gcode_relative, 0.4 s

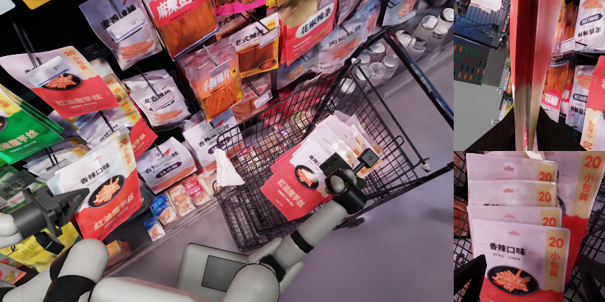R 469 -384 919, 57 -5 -82, -52 -80 -31, 84. L 208 201 1303, 73 -45 -52, 39 89 -22, 16. Camera 116 -202 1954, 32 17 -93, 19 -98 -11

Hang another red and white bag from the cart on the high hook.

T1 G91 G1 X1.0 Y1.7 Z-23.8 A0.3 B3.9 C0.4 S84.9
T2 G91 G1 X0.0 Y0.0 Z0.0 A0.0 B0.0 C0.0 S10.3
